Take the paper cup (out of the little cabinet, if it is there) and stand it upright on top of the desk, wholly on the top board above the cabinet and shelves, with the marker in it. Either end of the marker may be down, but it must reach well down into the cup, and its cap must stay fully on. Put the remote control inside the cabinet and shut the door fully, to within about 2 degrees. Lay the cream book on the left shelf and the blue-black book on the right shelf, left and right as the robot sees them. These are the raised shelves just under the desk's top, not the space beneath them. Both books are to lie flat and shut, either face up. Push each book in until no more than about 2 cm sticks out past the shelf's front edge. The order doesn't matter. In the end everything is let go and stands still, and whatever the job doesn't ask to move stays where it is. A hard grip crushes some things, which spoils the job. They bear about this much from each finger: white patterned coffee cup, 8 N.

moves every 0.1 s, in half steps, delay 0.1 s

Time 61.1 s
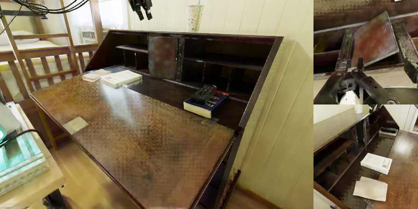C527 R486498460537590523442503581062e380414363

R510568559514524490500
R529576553509516496500
R540580548507510496500
R545576543505508497500
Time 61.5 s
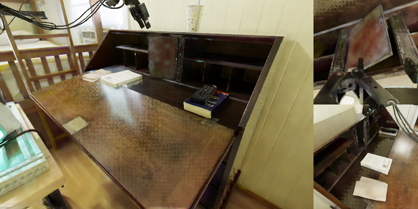C527 R486508467543588522451502587062e382416370

R549568540506506499500
R546562536506506499500
R544560537506504499500
R532540529
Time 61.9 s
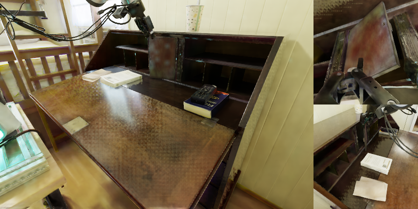C527 R492520471544587522453502588062e387420379

R522522523
R513504493504494501500
R508494463504488501500
R501492438503480503500
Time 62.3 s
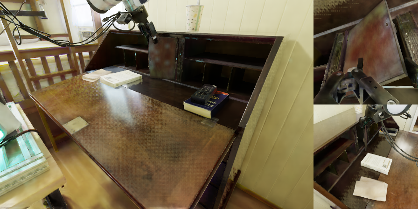C527 R495524471544587522452502588063e389421382

R493492419503476503500
R488490408503474503500
R486488407503472503500
R490488410503472503500
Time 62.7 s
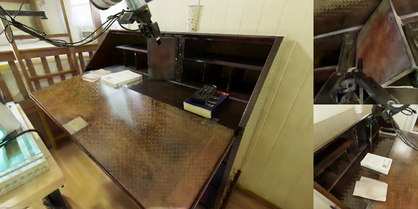C527 R497524460539588525442502582063e390420377

R496490415503470503500
R505492419503470503500
R510494421501472504500
R519494425501472504500
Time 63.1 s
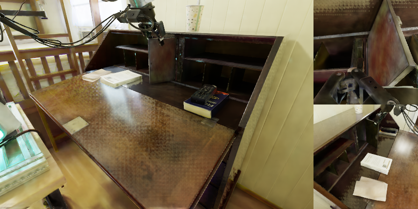C527 R501523445533589531430502571063e389418371

R527494432499472504500
R518492456501480504500
R527490467501482504500
R531492476501482504500
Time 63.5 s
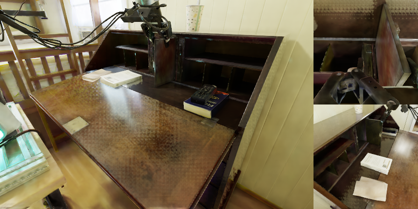C527 R504524436529590533422502563063e390418369

R536494477501484504500
R531498484502488501500
R532500488502490501500
R529502493500492502500
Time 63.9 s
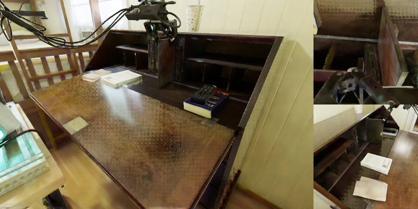C527 R508523432525590535418501557063e392418369

R530502495500492502500
R530500495500494502500
R528500495
R528500495502496501500
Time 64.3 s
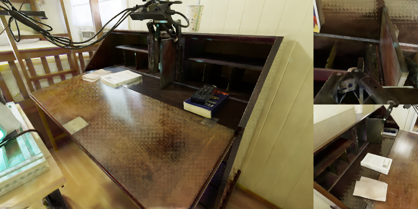C527 R511523430523591535415502553063e394419369

R526500496502494501500
R524500496502496501500
R518500500
R513500503
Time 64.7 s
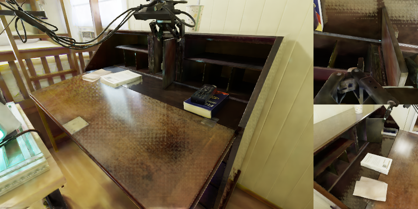C527 R514523429522591535414502550063e395420370

R509500504
R507500504
R507500502
R505500503
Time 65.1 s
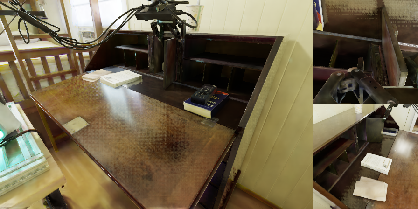C527 R515523429522591536414501550063e396420371

hold
hold
hold
hold
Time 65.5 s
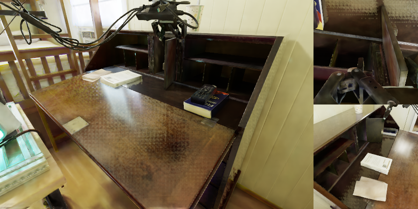C527 R515523429522591536414501551063e397421371

hold
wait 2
R481494474
R463490451
R453488441
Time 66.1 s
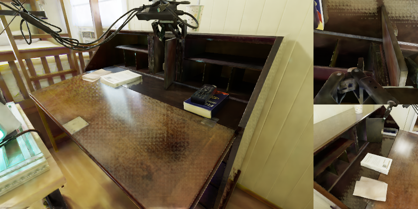C527 R515523428522591536414501551063e396420371

R449492424504498499522
R452496411507498496522
R460500421507500496519
R478510419509500494510
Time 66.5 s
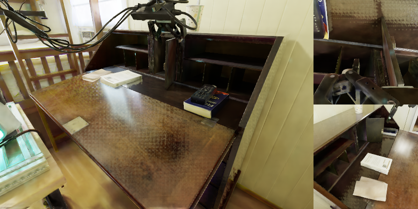C527 R512523419522590537414500551079e393418366

R497518420512502491500
R511528417514502488500
R509524436508502490500
R516528432507504488500
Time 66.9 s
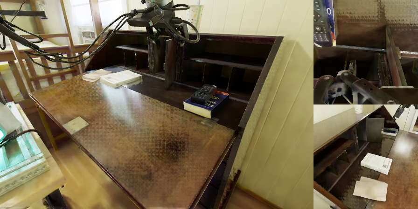C527 R512525407524587544414498551084e392417363

R523534433507504488500
R531540423509504487500
R523536433504504491500
R524538430506502492500
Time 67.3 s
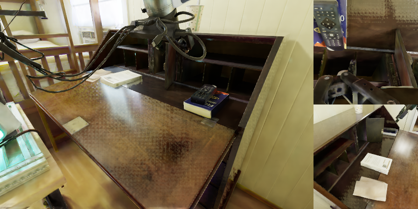C527 R517530396530582549415500553084e396418362

R527536432508502492500
R535538424512502491500
R530530437509502494500
R533532434509502494500
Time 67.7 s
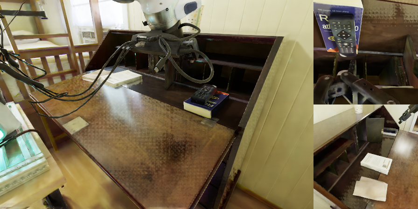C527 R520534388533578552416500554084e400420362

R535532434509500494500
R540538427510502491500
R531534439509502494500
R532540447509502494500
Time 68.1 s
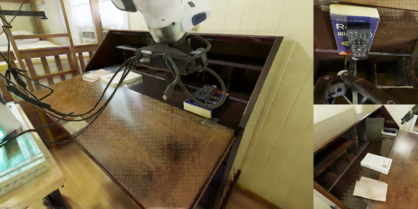C527 R525537378537574556416500554084e405423362

R533542457507500496500
R534542463507500496500
R527536469
R523536484
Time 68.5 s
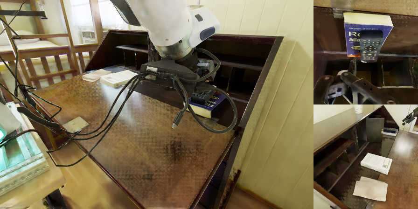C527 R530543372539570560416500555084e412427361

R518532500
R514528509
R513526509
R510524508
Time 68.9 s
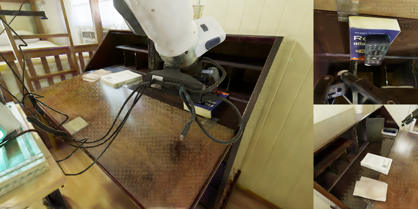C527 R532546372539569560416500554084e416430362

R508524508
R508524506
R508524506
R505520503
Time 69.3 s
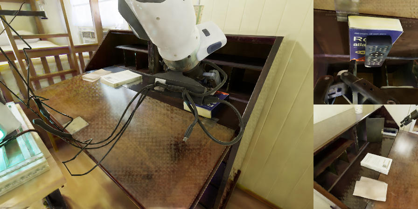C527 R534548374539569561416500554084e418432363

R502516500e506504490
R500512498e503502489
R501510494
R500510490
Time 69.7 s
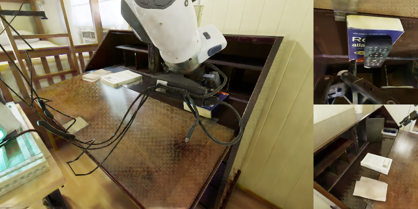C527 R534549376539569561416500554084e419432363

R499510488
R498510490
R496508493
R495506497
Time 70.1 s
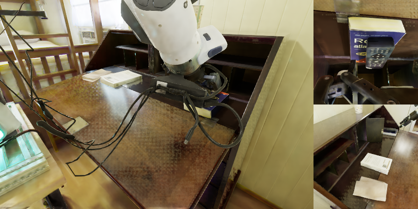C527 R534549375540569561416500555084e419433362

R496504499
R494502499
R494502499
R496500499
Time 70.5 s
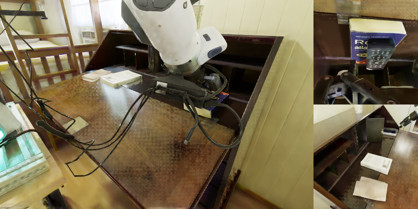C527 R534550374540570560416500555084e419433362

R496500499
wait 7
R508512515
R517528529
R524540539
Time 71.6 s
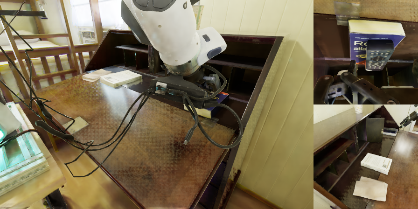C527 R534551375539570560416500554084e420433362

R534550545
R541550543
R547548540
R548544538
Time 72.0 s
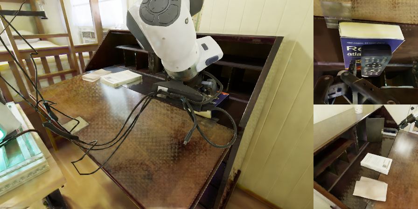C527 R535557381537571560416499554084e422436364

R548542536501504496500
R542530527501504494500
R535520516501502494500
R529510509501502494500
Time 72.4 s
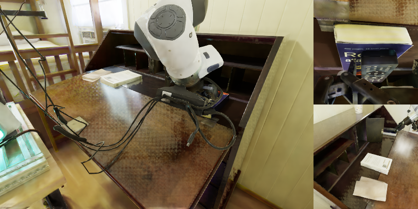C527 R537562385537571560416498554084e425440366

R526504506501502494500
R524504506502502493460
R524504506502502493460
R517506504501500496460
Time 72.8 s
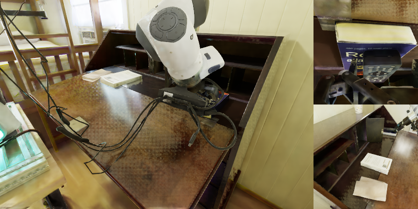C527 R539562385539570560416499555076e426441366

R511506503500500498460
R507504502500500500460
R502502501500500500460
R500502500500500500460
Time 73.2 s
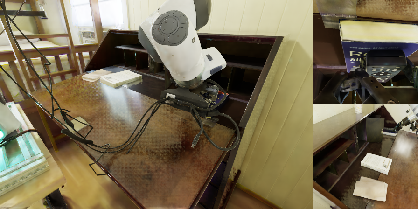C527 R541562385540569560416500555056e427442367

R498502500500500500460
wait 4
R495478497
R495456495
R485430481
R475404467
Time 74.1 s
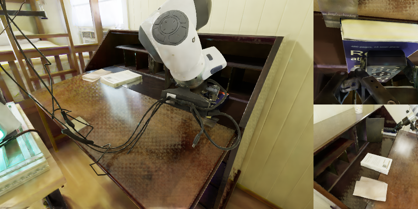C527 R542561385540569560416502555056e426441367

R471412472
R467432481
R464456496504500507490
R466474502504498507490
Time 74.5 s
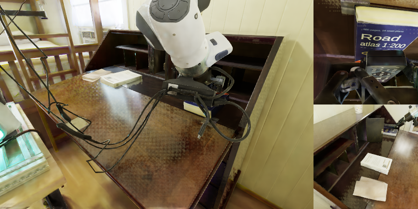C527 R542552381542569558417504555056e423437366

R468480504504498507490
R470480503504498507490
R476476504505498505490
R484478502
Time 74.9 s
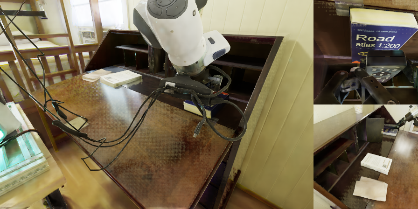C527 R540552381540570559416502555056e422436365

R492486500
R496494499
R500502498
R504506499
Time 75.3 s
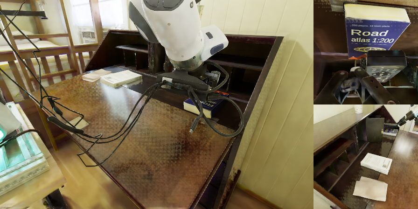C527 R538549382540569560416500555056e420434364

R506506499
R506504499
R506504499
R506504501
R506504501
R506504501
R506504501
R506504501
R506502501
R506502501
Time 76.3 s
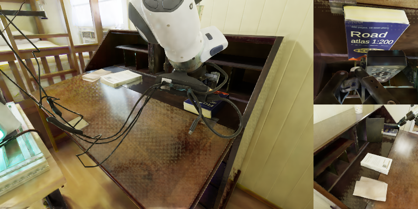C527 R537550381539569560416500555056e420434364

R506500501
hold
hold
hold
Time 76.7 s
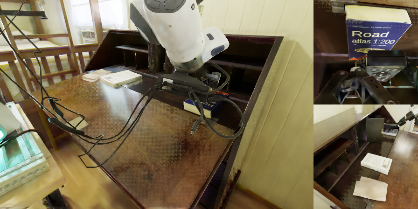C527 R538550381540569560416500555056e421435364

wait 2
R491496471493488504490
R482492443487476505490
R483488436487476505490
R479484423487474507490
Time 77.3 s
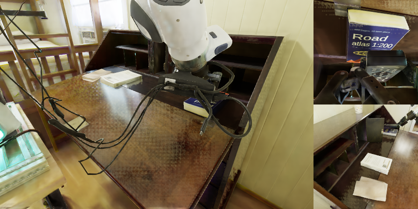C527 R536550377534572560412502548056e421435363

R473484422484470510490
R478488444487476507490
R471488464487478507490
R456492482485478508490
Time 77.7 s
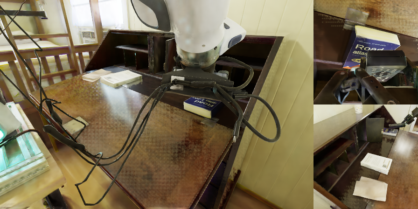C527 R533548366523577559406501535056e421434360

R437492511485480506490
R424486533487484505490
R426482543490488502490
R418480553492494502490
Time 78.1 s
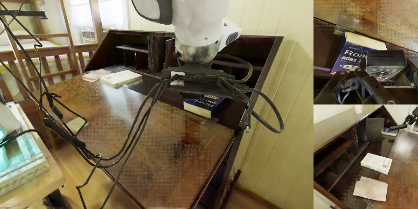C527 R526549366514582555403500524056e419433360

R415482556492500500490
R409484559492502500490
R423484546492504500490
R421484546492504500490
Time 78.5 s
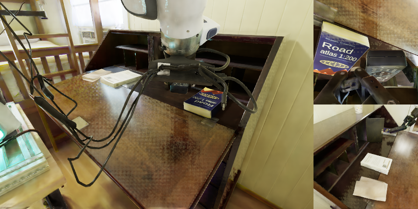C527 R516548376510585552402500519056e412427362

R417484549492504500490
R411484557492504500490
R425484547494504499490
R423484549496504499490
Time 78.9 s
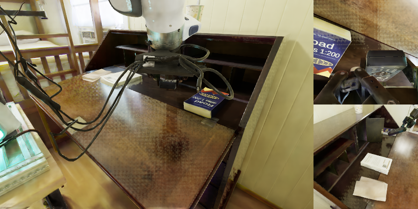C527 R508548382509586550402500518056e406423363

R420484552494504499490
R413486558494504499490
R427486547494504499490
R428488552496506499490
